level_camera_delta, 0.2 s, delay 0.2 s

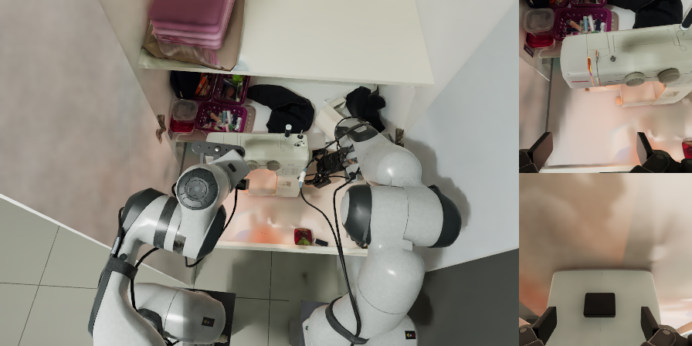R 201 1098 516, -70 72 1, -2 0 -100, 90. L -88 789 348, 2 89 45, 99 3 -11, 90. Camera 1168, 2 91 42, 100 -2 0

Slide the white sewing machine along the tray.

R494499500500500500500
